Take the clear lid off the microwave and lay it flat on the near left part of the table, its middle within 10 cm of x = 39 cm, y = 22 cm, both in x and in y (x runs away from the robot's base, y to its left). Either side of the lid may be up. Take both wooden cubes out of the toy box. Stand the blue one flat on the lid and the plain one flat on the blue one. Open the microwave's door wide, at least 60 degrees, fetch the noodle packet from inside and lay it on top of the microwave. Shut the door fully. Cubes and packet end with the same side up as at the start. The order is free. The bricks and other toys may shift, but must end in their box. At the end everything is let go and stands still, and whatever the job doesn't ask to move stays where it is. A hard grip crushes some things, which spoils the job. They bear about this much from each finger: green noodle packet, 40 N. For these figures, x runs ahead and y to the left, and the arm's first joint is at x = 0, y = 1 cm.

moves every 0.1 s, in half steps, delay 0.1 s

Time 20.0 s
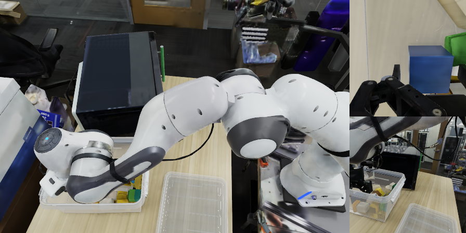C553 R429709319502600500600498509072e541604328

R487504501499500502460
R487504501499500502460
R488504499499500502460
R490506499499500502460
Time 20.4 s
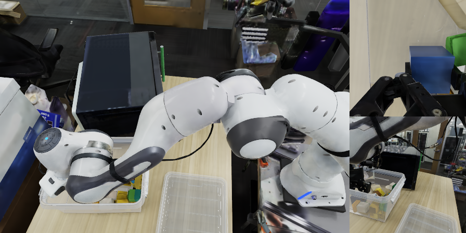C553 R428709319501600500600499509053e541604328

R494506498499500502460
R496506499500500500460
R500506500
R501506498
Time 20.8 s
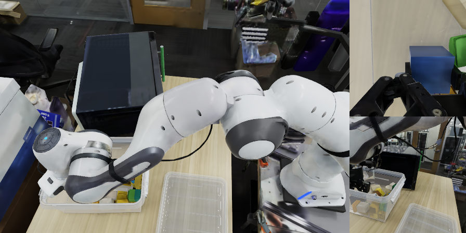C553 R427709319500600500600500509053e541605328

R502506499
R502506499
R504506499
R504506499
R504506499
R504506499
R504506499
R504506499
R504506499
R504506499
R504484499
R504460499
R504420499
R504378499
R510342501501506498490
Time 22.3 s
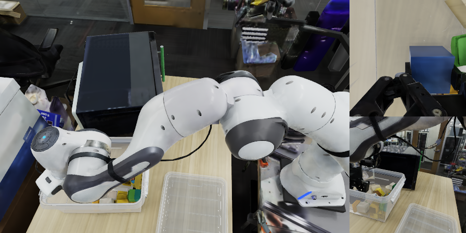C553 R426706319500600500600500509053e541605328

R515320500501514498490
R530310496499524498490
R541310493499530496490
R572336487499534496490
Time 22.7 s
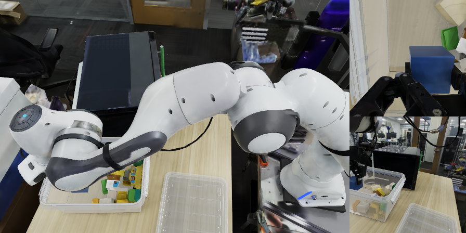C553 R425680319499600501600501500053e545595328

R596362481499536496490
R644398473497540495490
R689422469498546493490
R725446466499546496490
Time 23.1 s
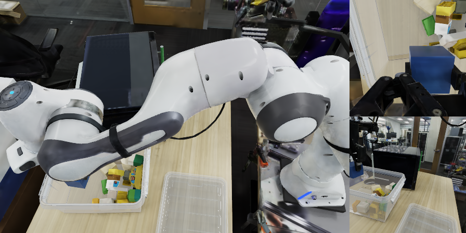C553 R433665315499600501599501484053e553583327

R748462466499546498490
R764476468499544498490
R775492474499544496490
R765500479499540498490
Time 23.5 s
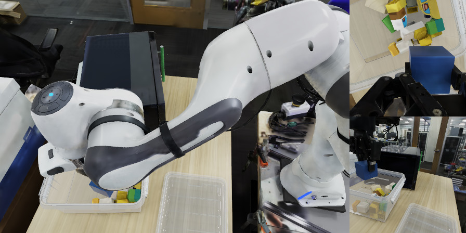C553 R458659307500600501593500463053e573564325

R746498480499538502490
R719498481499536504490
R697500483499534504490
R670510486497532503490
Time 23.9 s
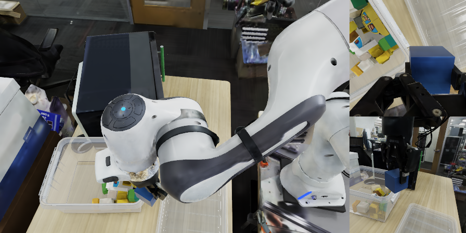C553 R487661302502600501585499447053e595553326

R648520491497530503490
R626538493497524503490
R613552496499518504490
R594588497499512504490
